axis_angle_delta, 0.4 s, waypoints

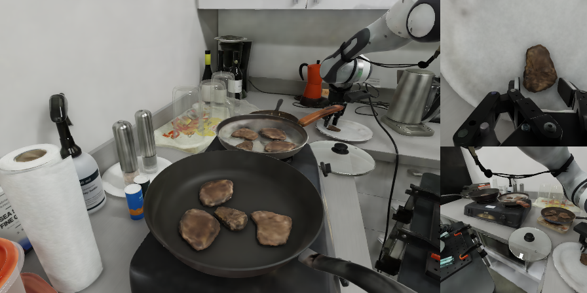R 551 -497 22, 0 0 -100, 34 94 0, 55. Camera 257 649 481, 56 -68 -48, -77 -64 1

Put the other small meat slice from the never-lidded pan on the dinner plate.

position: -0.3 1.4 3.7; rotation: 0.02 -0.09 1.00 0.7; gripper: 5.9
